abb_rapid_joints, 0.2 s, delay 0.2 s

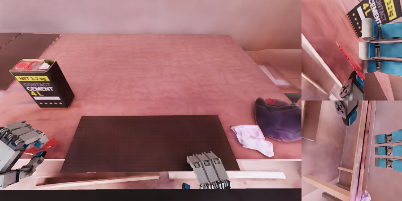R joints 97 -87 -14 56 -117 -111 -65, 284 -154 10, 70 9 -71, -67 40 -62, 70, tips -101 -54 142, -118 -138 144, -92 -157 141, -65 -174 139. L joints -137 -42 56 106 112 -107 63, 376 405 75, 59 -11 -80, 80 -4 59, 0, tips -98 76 128, -81 86 112, -49 88 90, -24 102 80. Torso joints 455. Base. Head 0 47. Camera 128 1 603, 68 -1 -73, -1 -100 1
T_ROB_R: MoveAbsJ [96.7,-87.0,-13.8,55.6,-116.7,-111.0,-64.7], vmax, fine, tool0;
T_ROB_R: g_MoveTo 69.7;
T_ROB_R: Set_thumb [-100.7,-54.3,142.5];
T_ROB_R: Set_index [-117.7,-138.1,144.2];
T_ROB_R: Set_middle [-92.1,-157.0,141.5];
T_ROB_R: Set_ring [-65.1,-173.8,138.6];
T_ROB_L: MoveAbsJ [-137.2,-41.8,55.8,105.5,112.5,-106.8,63.0], vmax, fine, tool0;
T_ROB_L: g_MoveTo 0.0;
T_ROB_L: Set_thumb [-97.7,75.9,128.3];
T_ROB_L: Set_index [-81.0,85.8,111.7];
T_ROB_L: Set_middle [-48.5,87.6,89.7];
T_ROB_L: Set_ring [-24.1,102.4,79.6];
Set_torso [455.1];
Set_base [0.0,0.0,0.0];
Set_head [0.0,46.9];

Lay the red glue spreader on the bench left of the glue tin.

T_ROB_R: g_MoveTo 71.3;
T_ROB_R: Set_thumb [-100.6,-54.4,142.4];
T_ROB_R: Set_index [-117.6,-138.0,144.2];
T_ROB_R: Set_middle [-91.9,-156.8,141.4];
T_ROB_R: Set_ring [-65.1,-173.9,138.6];
T_ROB_L: MoveAbsJ [-138.9,-40.7,58.3,103.3,110.6,-109.7,59.2], vmax, fine, tool0;
T_ROB_L: Set_thumb [-98.0,75.7,128.5];
T_ROB_L: Set_index [-81.3,86.2,112.3];
T_ROB_L: Set_ring [-24.0,102.2,79.1];
Set_head [0.0,46.8];
